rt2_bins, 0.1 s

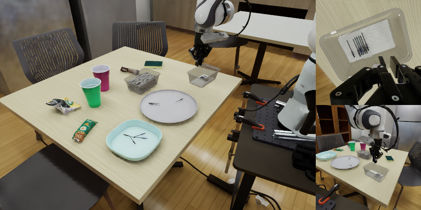R 464 -255 108, 2 0 -100, 62 78 1, 16. Camera 215 790 583, 35 -74 -58, -91 -42 -1

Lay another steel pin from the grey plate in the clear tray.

0 129 139 126 128 128 114 209
